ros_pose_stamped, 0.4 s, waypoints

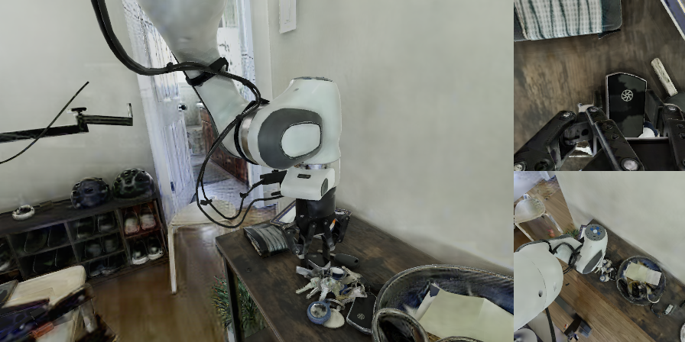R 582 13 14, 0 0 -100, 99 -15 0, 45. Camera 299 -362 370, 39 86 -33, 90 -44 -7
pose: {position: {x: 0.5825, y: 0.0131, z: 0.0143}, orientation: {x: 0.759, y: 0.651, z: 0.000, w: 0.000}}
gripper: {position: 0.0446}

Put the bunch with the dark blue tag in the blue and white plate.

pose: {position: {x: 0.5834, y: 0.0133, z: 0.0148}, orientation: {x: 0.760, y: 0.650, z: 0.000, w: 0.000}}
gripper: {position: 0.0045}
